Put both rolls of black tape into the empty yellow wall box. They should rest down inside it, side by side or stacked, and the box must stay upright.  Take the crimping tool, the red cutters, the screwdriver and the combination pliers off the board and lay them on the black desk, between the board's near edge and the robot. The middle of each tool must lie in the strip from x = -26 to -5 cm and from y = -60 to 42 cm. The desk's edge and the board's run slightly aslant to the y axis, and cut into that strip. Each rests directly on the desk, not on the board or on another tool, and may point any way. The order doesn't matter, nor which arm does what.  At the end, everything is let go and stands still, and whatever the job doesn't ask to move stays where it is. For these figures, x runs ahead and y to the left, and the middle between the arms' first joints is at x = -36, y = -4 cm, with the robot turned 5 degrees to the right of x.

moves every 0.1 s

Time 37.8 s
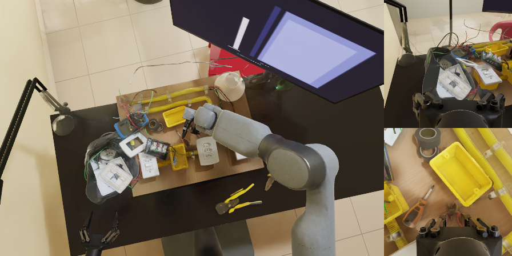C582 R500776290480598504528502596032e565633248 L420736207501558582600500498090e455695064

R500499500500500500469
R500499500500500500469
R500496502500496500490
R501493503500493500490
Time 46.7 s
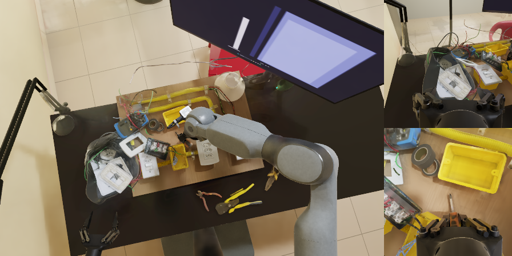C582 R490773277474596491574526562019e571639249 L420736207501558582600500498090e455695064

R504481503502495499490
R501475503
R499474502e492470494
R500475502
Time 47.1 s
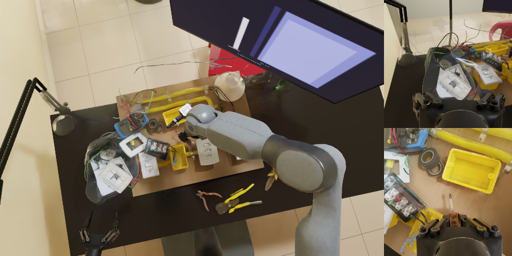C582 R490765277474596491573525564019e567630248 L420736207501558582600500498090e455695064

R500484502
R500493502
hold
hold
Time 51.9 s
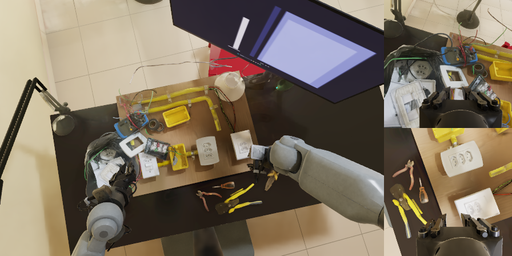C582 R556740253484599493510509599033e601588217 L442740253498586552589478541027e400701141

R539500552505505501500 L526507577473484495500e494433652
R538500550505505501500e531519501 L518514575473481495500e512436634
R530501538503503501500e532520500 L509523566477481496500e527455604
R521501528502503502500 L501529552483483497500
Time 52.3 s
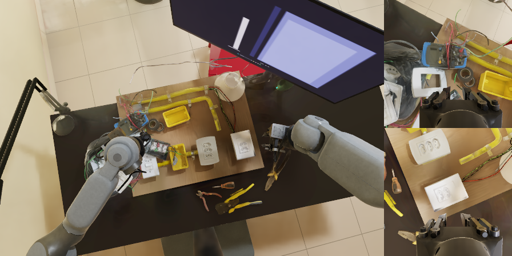C582 R569739271484599500515503599033e610593217 L453746277499597523576486563027e404685183

R509501514 L500531529488488497500
R503500505 L501526518492492497500
Re513507498 L499513509496495498500e506490513
Re513507497 L499505504e499489506
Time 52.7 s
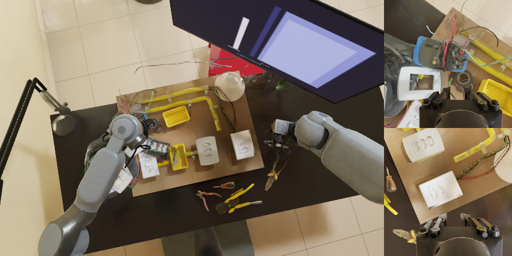C582 R571740273484599500515502599033e613595218 L454755283501599513569490572027e412684193

R498500499 L496499502
hold
hold
hold
hold
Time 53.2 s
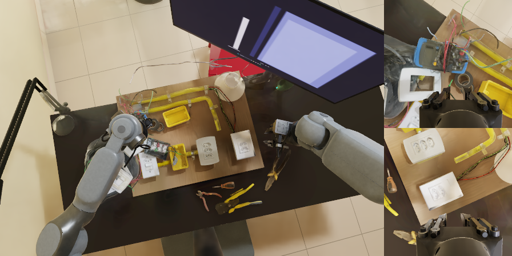C582 R571740273483599500516503599033e614596217 L454755284501599513569490572027e412683193

hold
hold
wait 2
L504505506498496501500
L507510512497492502500
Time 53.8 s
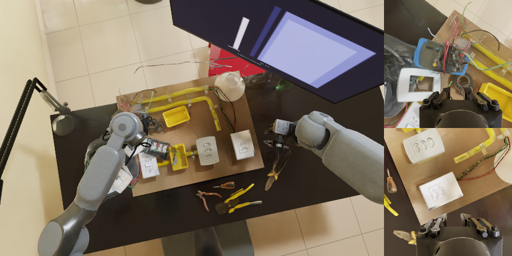C582 R571740273483599500516502599033e614596217 L453755285500599512567491574027e412683194

L513516518496488502500
L512520521495485503500e535494530
L511523519494486503500e537493529
L507522518495488503500
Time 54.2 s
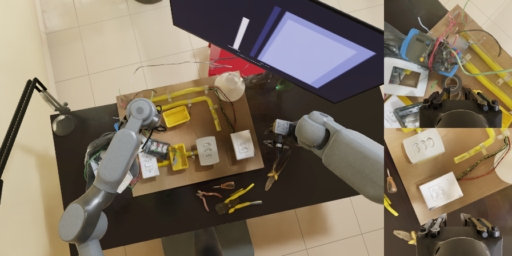C582 R571740273483599500516502599033e614596217 L459762292495600506553498585027e426682205

L501525510497492502500
L498527504499497501500
L496525499
L499521498
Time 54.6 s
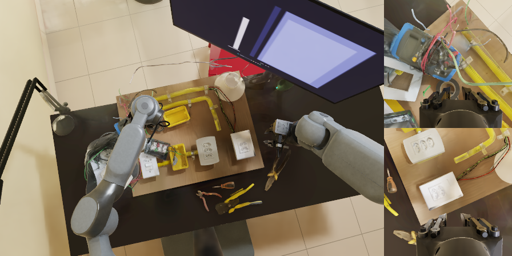C582 R571740273483599500516502599033e614596217 L459772295493600503547500588027e433683208

L501510499500500500474
L502504499500500500474
L502501499500500499483
L502501499499501499489
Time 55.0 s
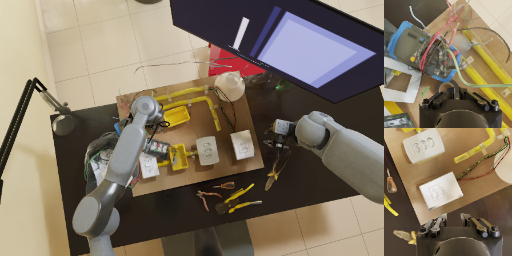C582 R571740273483599500516502599033e614596217 L459774295493600504547500588013e434684208

L502501499499501500489
L501501499500500500489
hold
hold
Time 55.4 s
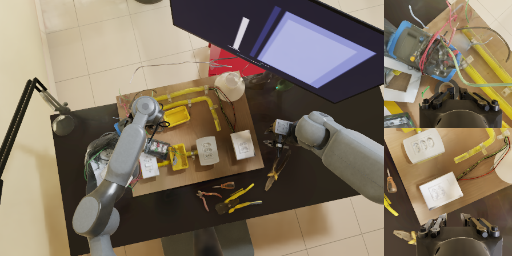C582 R571740273483599500516502599033e614596217 L459774295493600504547500588013e434684208

hold
hold
L506498498
L513495497
L514489497
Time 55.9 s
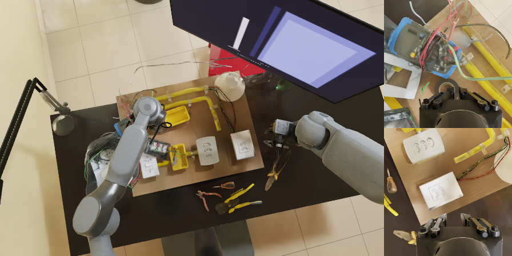C582 R571740273483599500516502599033e614596217 L462773294493600503547500588013e434684208

L513484499
L507477502502505501490
L503471504504509503490
L507470505506517506490
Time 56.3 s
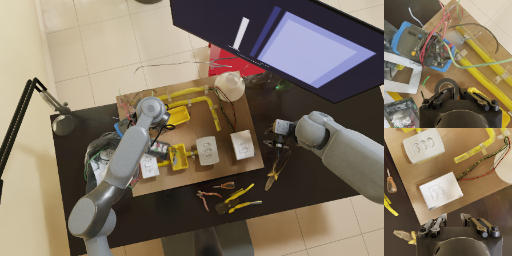C582 R571740273483599500516502599033e614596217 L464765295491599507555499584013e432682208

L515472506508523507490
L528484509509526508490e495484504
L535495512510526508490e503486507
L538502511509526509490
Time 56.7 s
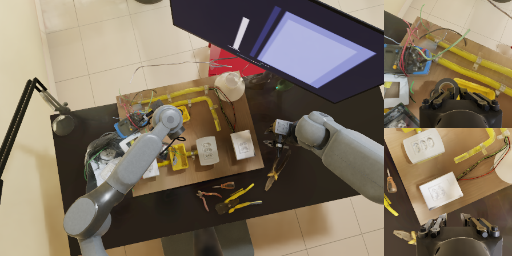C582 R571740273483599500516502599033e614596217 L474761299485596523581498559013e430677210

L539503510509525508490
L531502509507519506490
L523501506505514504490
L511499504503507502490
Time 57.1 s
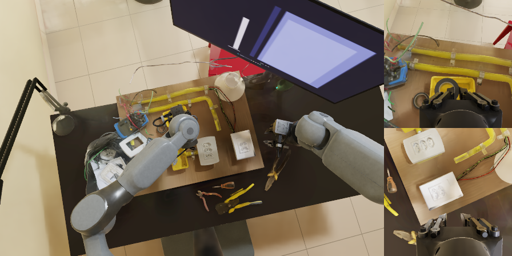C582 R571740273483599500516502599033e614596217 L485762302485592535593500538013e434677212

L504498502e501494503
L501497502e500494503
L500497502
L500498501
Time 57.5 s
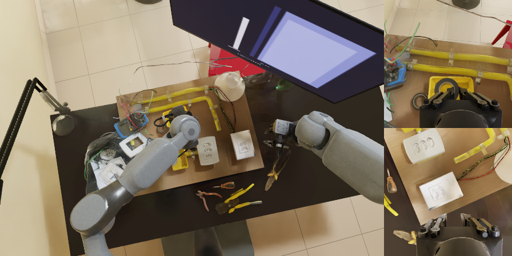C582 R571740273483599500516502599033e614596217 L486762302486592536593500537013e434676212

L501498501
L501498501
hold
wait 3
L501507501
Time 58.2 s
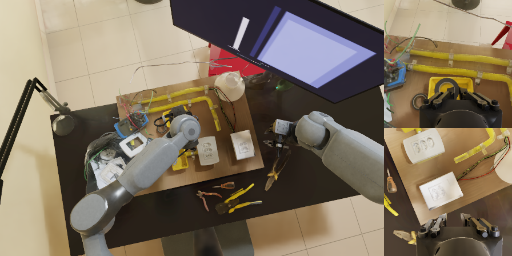C582 R571740273483599500516502599033e614596217 L486762303486592536593500537013e434676212

L501513502
L499518501
L498520499
L498520498
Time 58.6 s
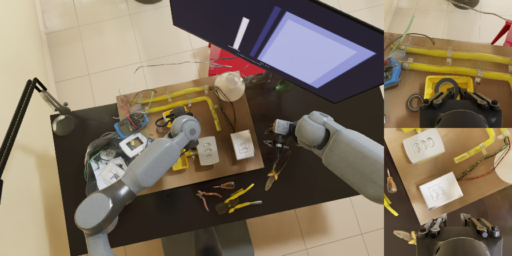C582 R571740273483599500516502599033e614596217 L486768303486592537593500536013e436678212

L498519498
L497517498
L496515497
L496509498
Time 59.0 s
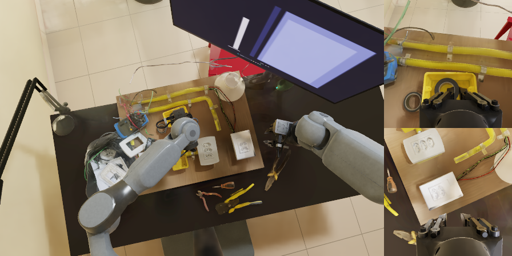C582 R571740273483599500516502599033e614596217 L486773302486592536593500536013e437680211

L497504499
L497502500
L498502500
L498501500
hold
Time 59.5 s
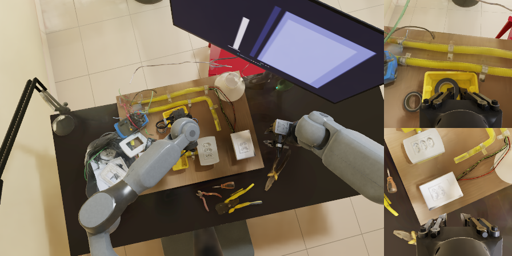C582 R571740273483599500516502599033e614596217 L486774302486592536593500537013e437681211

hold
hold
L499501500500501501514
L499500500500501501506
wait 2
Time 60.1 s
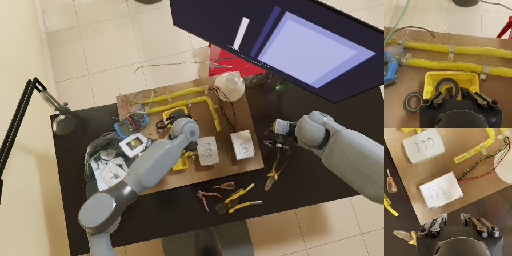C582 R571740273483599500516502599033e614596217 L485774302485592536593501536019e437681211

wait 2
L501490500
L501480500
L496469499500504500500
L491464496499507500500
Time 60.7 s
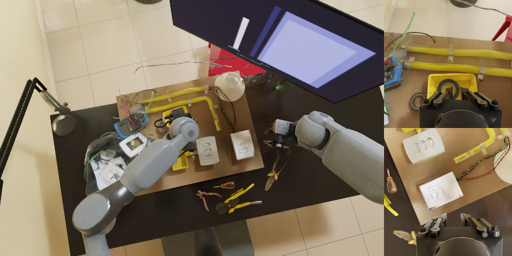C582 R571740273483599500516502599033e614596217 L484766301486592536595501533018e432677211

L477474489497513500500
L470485483496519499500
L466495481495522500500
L472497484494524500500
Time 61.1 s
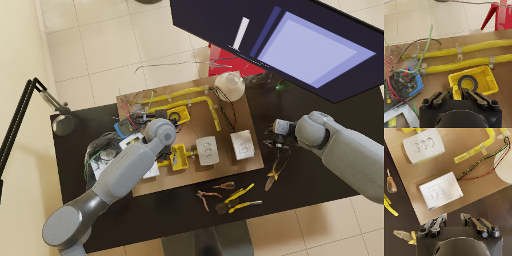C582 R571740273483599500516502599033e614596217 L474761296495594533600502510018e419671205

L476497485494523500500e486425504
L467497486496521502500
L466498489497516503500
L474501489497512502500e509456503
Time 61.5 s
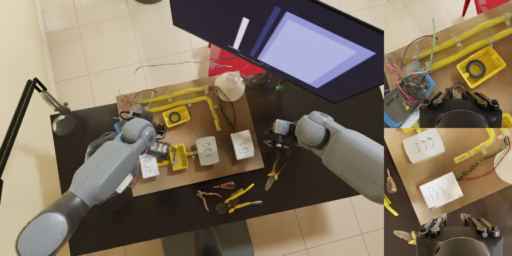C582 R571740273483599500516502599033e614596217 L464761290506597525597500478018e416644206

L487499495498507502500e508476503
L492499499
L501500500
hold
